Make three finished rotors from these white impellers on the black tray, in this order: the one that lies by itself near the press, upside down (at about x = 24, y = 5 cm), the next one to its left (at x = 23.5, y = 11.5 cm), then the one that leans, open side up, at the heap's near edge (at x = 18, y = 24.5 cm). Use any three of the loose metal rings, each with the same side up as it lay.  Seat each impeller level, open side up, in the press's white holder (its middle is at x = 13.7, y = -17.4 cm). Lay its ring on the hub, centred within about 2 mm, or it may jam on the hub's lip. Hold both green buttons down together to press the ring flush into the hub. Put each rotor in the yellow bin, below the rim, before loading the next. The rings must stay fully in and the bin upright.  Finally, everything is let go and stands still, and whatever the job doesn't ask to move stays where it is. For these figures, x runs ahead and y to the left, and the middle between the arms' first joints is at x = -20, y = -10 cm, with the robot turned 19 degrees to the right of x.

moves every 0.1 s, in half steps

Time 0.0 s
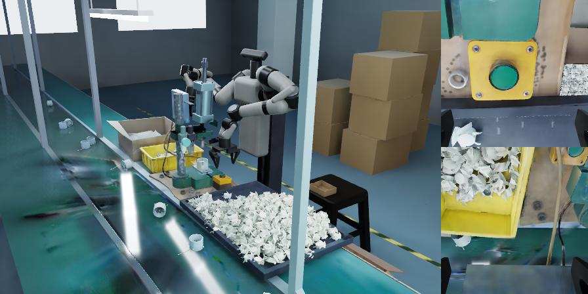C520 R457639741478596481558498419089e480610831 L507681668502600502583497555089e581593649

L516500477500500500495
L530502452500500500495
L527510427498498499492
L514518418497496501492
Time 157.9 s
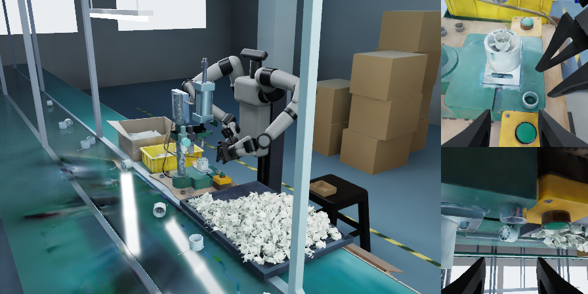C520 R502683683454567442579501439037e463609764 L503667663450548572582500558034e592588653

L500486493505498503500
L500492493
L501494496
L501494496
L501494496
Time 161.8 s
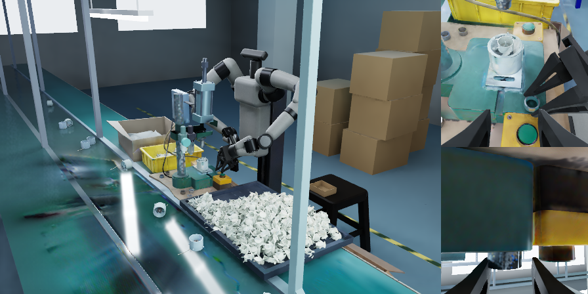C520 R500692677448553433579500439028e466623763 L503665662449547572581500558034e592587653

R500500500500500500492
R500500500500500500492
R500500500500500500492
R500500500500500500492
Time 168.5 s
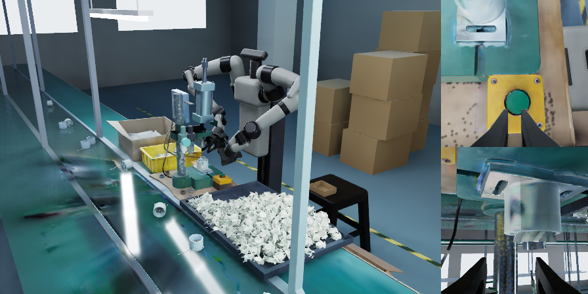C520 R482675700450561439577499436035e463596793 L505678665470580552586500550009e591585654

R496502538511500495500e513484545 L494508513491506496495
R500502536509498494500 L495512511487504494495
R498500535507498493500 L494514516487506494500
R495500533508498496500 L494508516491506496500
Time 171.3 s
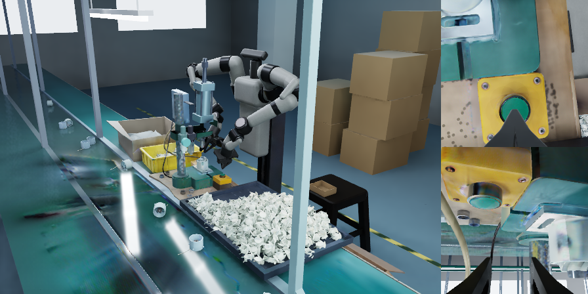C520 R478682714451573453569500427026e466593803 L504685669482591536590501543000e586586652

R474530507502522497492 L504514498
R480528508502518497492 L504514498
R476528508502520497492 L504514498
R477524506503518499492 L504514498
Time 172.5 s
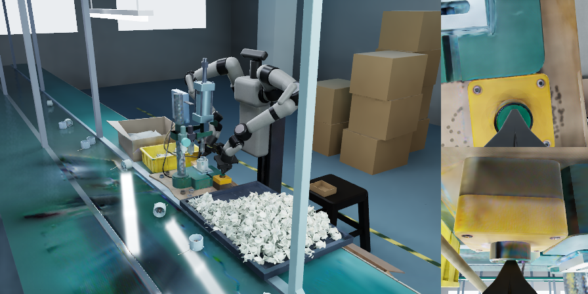C520 R473693717447576463557500418000e464603799 L504692669482591536590501543000e583590651

R497512498 L502516497
R497512498 L502518497
R495510497 L502516497
R495510497 L502514497
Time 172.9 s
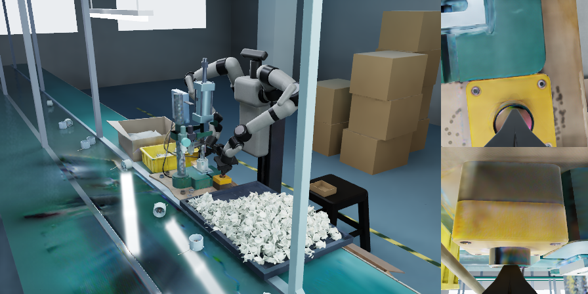C520 R473694716446576463556500417000e464604799 L504693669482591536590501543000e583591651

R497510498 L502510497
R497508498 L502510497
R496508499 L502510497
R496508499 L502510497
R494508498 L504510498
R495508497 L504510498
R496508499 L502510497
R496508499 L502510497
R496508499 L502510497
R494508498 L502510497
R504480493502500501540 L506484494
R514452490502500501540 L508458491498498499500
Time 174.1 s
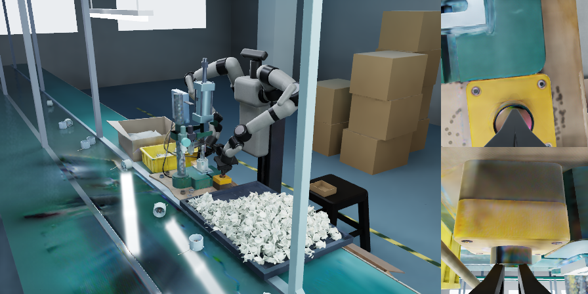C520 R474692716447576464557500418020e464603799 L504692670482591537590501543000e584590651

R540432469497486505540 L525436473490494493500
R548430453491472511524 L538426446481490489500
R540446447492472512512 L542442449483490489500
R531454444493478510500 L531458461488494492500
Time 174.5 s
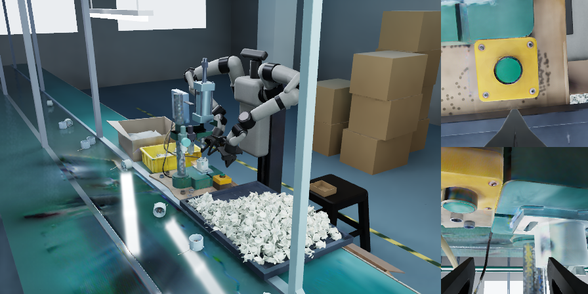C520 R483681708450573453568500427054e464598797 L510679662485595527588501547000e591581656

R520462448493484507500 L525472473492496494500
R513468458494488506500e495500482 L522482481493496496500
R503478466497492505500 L512490489495498497500
R498482467497496505500 L508498496
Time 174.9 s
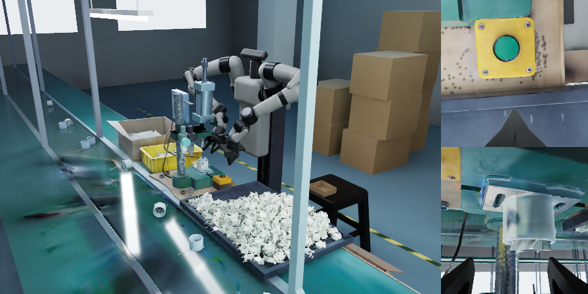C520 R485675701452569447574500433054e463598793 L512676659486597522588501548000e593578658

R496486471 L507502500
R497488476 L506502499
R493492481499500502500 L506500499
R491492484e500486483 L504500501
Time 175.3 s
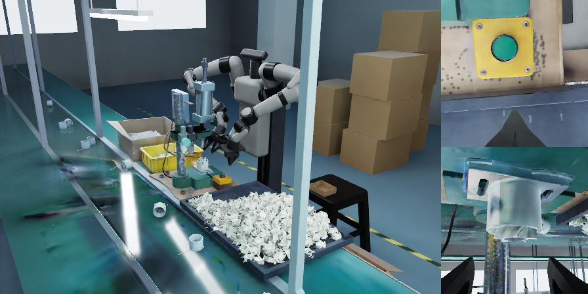C520 R486674697452569446575500434054e462598790 L512676659487597522588501548000e593578658

R490494486498500503500e500482483
R493490481
R497494486
R497494486499498502500
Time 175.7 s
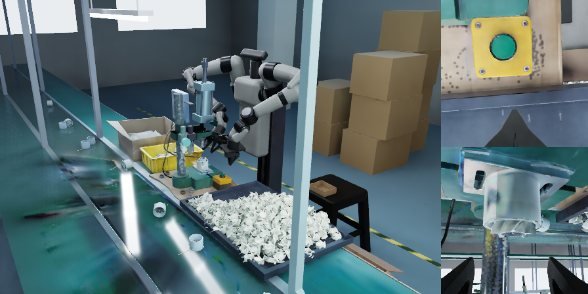C520 R485673695452568445575500434054e462596788 L513676659487597522588500548000e593578658

R495496489
R494496491
R494498494
R494498494
R494498494
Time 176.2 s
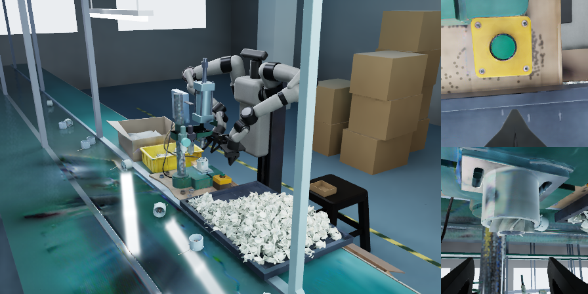C520 R485672695452568445576500435054e462596788 L513676659487597522588500548000e593578658

R494498494
R498498496
hold
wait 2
R494504494494500506500
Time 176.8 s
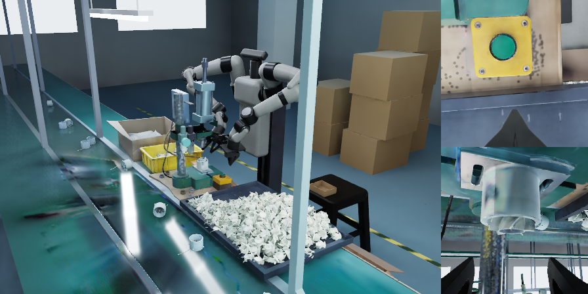C520 R484672694451567444576501435054e462596787 L513676659487597522588500548000e593578658

R491510489489500509500
R489516488485502512500
R491520492486502510500
R489518488485502512500
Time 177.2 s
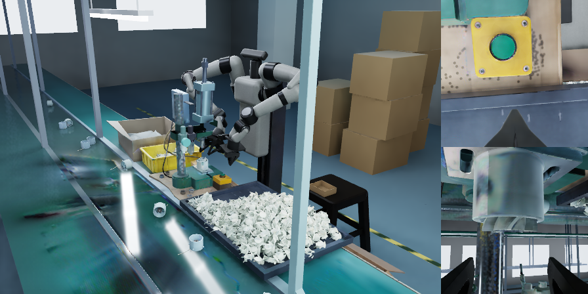C520 R481674690446556437576500435054e461601785 L513676659487597522588500548000e593578658

R491516489487502513500
R498514496493502507500
R501512498496500502500
R496512499496502502500
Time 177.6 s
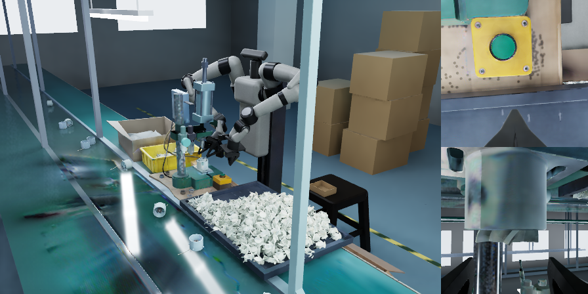C520 R480675688443549434576501435054e461605782 L513676659487597522588500548000e593578658

R497516501496502502500
R502512501
R501512503
R499512502
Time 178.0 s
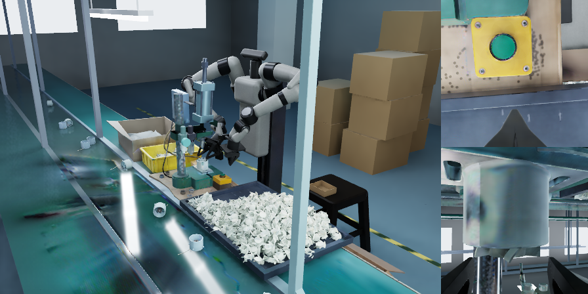C520 R479678687443548433576501435054e461607781 L513676659487597522588500548000e593578658

R499514502
R502510501
R502504501
hold
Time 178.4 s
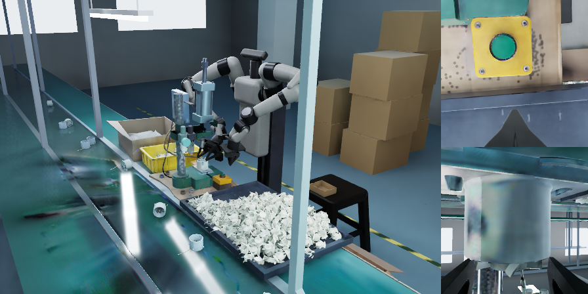C520 R479679687442548434576501435054e461608781 L513676659487597522588500548000e593578658

hold
hold
hold
hold
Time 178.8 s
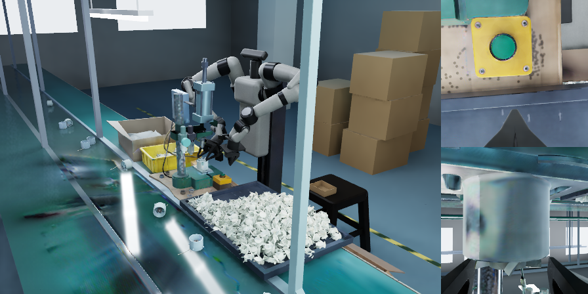C520 R479679687442548434576500435054e461608781 L513676659487597522588500548000e593578658

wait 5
R502500501500500500495
R502500501500500500495
R500500500500500500492
R500500500500500500492
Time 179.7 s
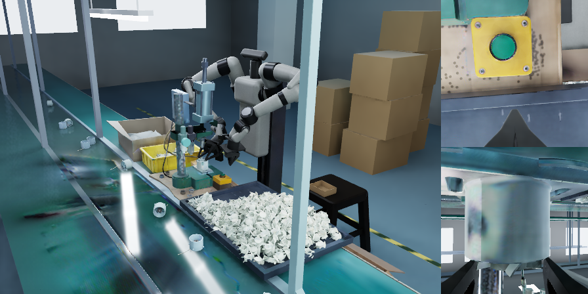C520 R479679688442548434576500434045e461608781 L513676659487597522588500548000e593578658

R500500500500500500492
R500498500500500500492
R500500500500500500492
R498500499499500502495
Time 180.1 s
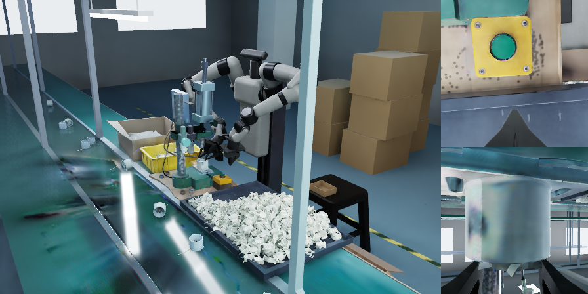C520 R479679688442548434576500434041e461608781 L513676659487597522588500548000e593578658

R500500500500500500495
R500500500500500500506
hold
hold
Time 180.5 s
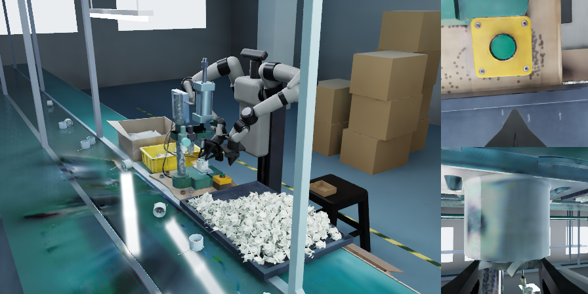C520 R479679688442547433576500434041e461608781 L513676659487597522588500548000e593578658

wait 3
R498486499
R497470501
R501466520502502497500
R505472539505504496500
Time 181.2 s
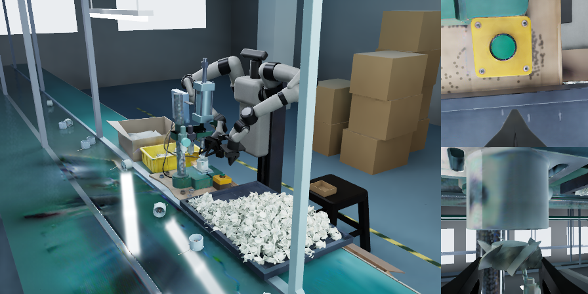C520 R480675689443548434575499434041e461604784 L513676659487597522588500548000e593578658

R501486563510506492500
R498494575514510490500
R494494573513510492500
R485494569511508491500
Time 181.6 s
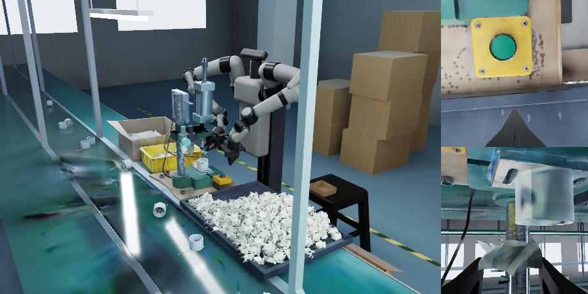C520 R481673703443558441571499430041e463597794 L513676659487597522588500548000e593578658

R470496569511510488500e529460582
R459494571511512491500e537458588
R461496573511512491500
R463496569511510488500
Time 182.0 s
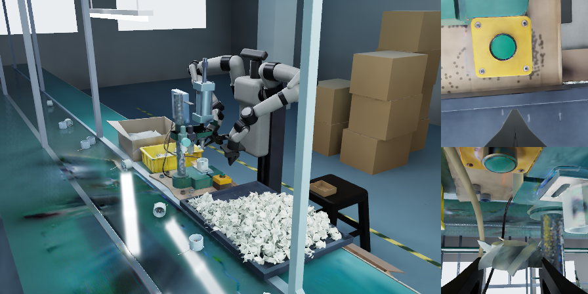C520 R475673717444566450567499425041e470588808 L513676659487597522588500548000e593578658

R463494569511510488500
R459498569511512488500
R455500566511512488500
R453500563512512486500
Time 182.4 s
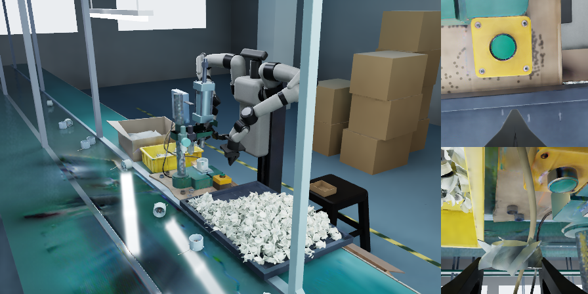C520 R468674731449576460561499421041e480580819 L513676659487597522588500548000e593578658

R465494537507508493500
R462500535506506492500
R457512546510506485500
R442512557514512483500
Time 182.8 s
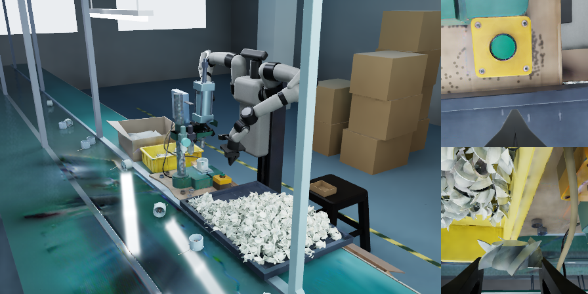C520 R461676739455583468557499418041e486577823 L513676659487597522588500548000e593578658

R444510554512512482500
R448514552512510482500
R448514552511510483500
R460532538510508485500
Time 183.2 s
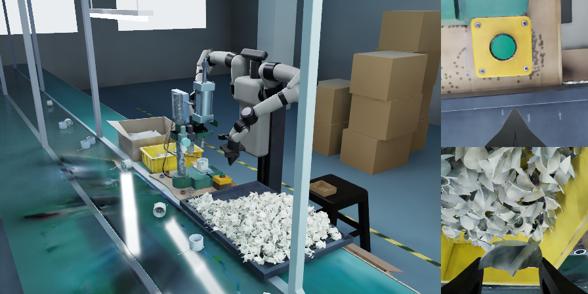C520 R451679749463590479550500413041e487576824 L513676659487597522588500548000e593578658

R474546528508506488500
R487552520505502489500
R498542506501500491500
R496534499
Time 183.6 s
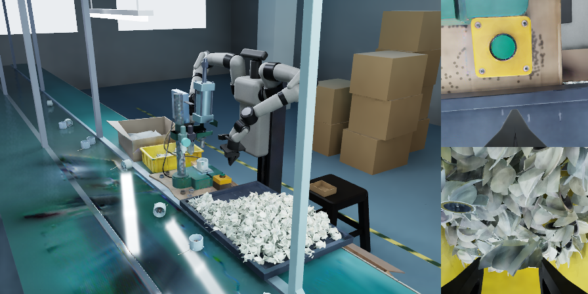C520 R448687754468593483548501412041e483578822 L513676659487597522588500548000e593578658

R501528496
R498522496
R498518496
R498512496
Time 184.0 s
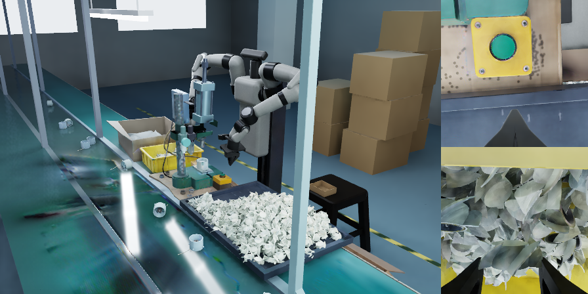C520 R448692753468593483548500412041e480581820 L513676659487597522588500548000e593578658

R499510497e495512504
R497508498e497512505
R497510501
R501510503
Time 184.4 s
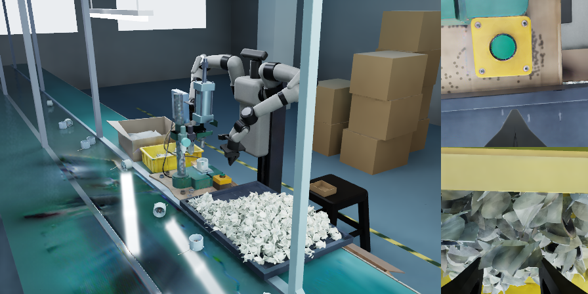C520 R449695753469594483548500413041e479583820 L513676659487597522588500548000e593578658

R496508499
R495504497
R494502498
R496500499
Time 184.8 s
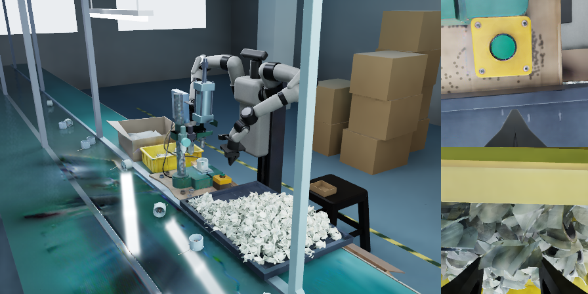C520 R449695753469593482548500412041e478583820 L513676659487597522588500548000e593578658

R496500499
R496500499
R496500499
R497498498
R495498497
R497498498
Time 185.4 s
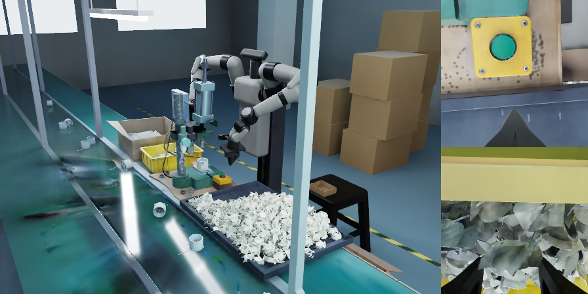C520 R448695753469593482548500412041e478583820 L513676659487597522588500548000e593578658

hold
hold
hold
R500500500499500502514
R500500500500500500514
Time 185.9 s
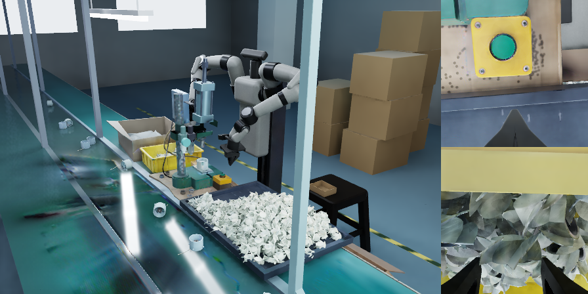C520 R448695753468593482548500412048e478583820 L513676659487597522588500548000e593578658

R503502502500500500510
R503502502
hold
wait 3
R502472501
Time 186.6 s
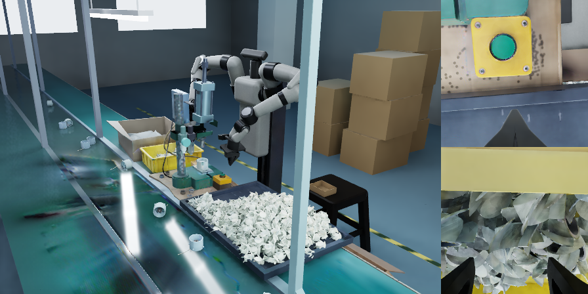C520 R448695753468593482548500413053e479583820 L513676659487597522588500548000e593578658

R503444502
R504422505
R502418508
R502420508
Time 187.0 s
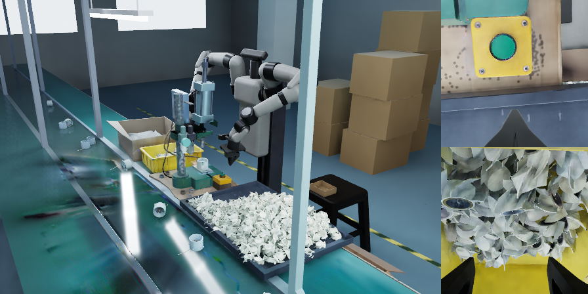C520 R450682754469593482549499413053e486577825 L513676659487597522588500548000e593578658

R499420504
R498452503
R496480502
hold
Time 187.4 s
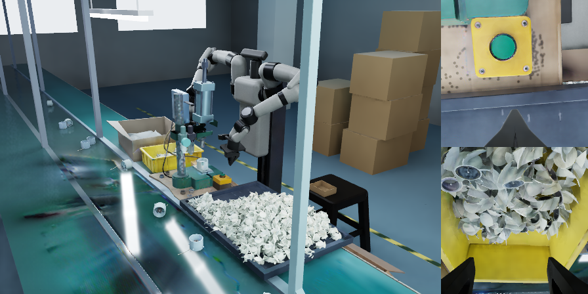C520 R450674754468593481549499413053e492573827 L513676659487597522588500548000e593578658

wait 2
L501502498500500500540
L501502498500500500540
L501502498500498500540
L501502498500498500524
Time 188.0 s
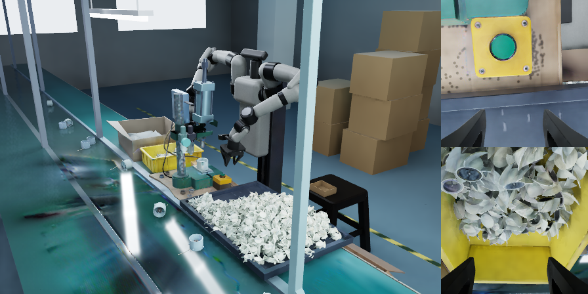C520 R450674754468593482548500413053e492573827 L513676659487597522588500548045e593578658

L501502498500500500512
hold
hold
hold
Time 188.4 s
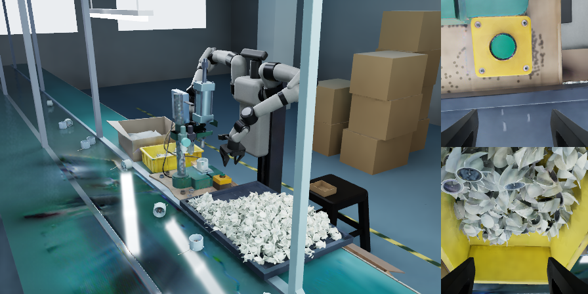C520 R450674754468593482548500413053e492573827 L513676659487597522588500548053e593578658

hold
hold
hold
hold
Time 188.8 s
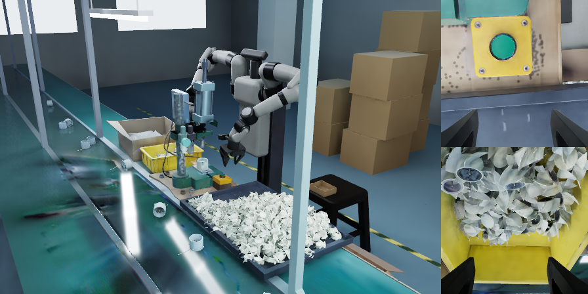C520 R450674754468593482548500413053e492573827 L513676659487597522588500548053e593578658

hold
hold
hold
hold
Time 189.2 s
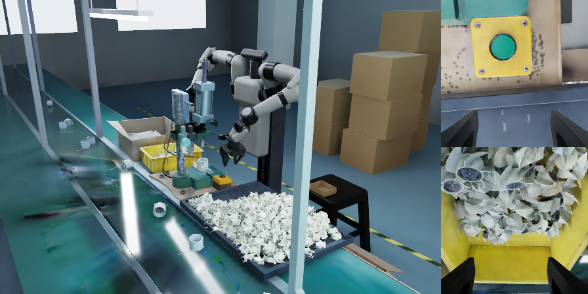C520 R450674754468593482548500412053e492573827 L513676659487597522588500548053e593578658

hold
hold
hold
hold
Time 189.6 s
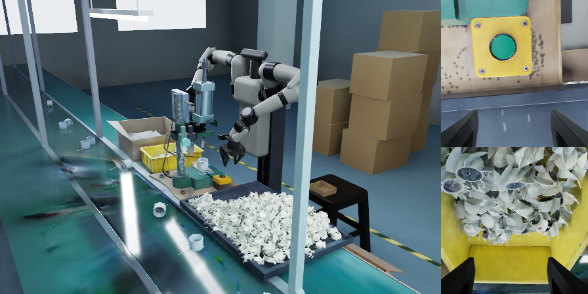C520 R450674754468593482548500412053e492573827 L513676659487597522588500548053e593578658

done
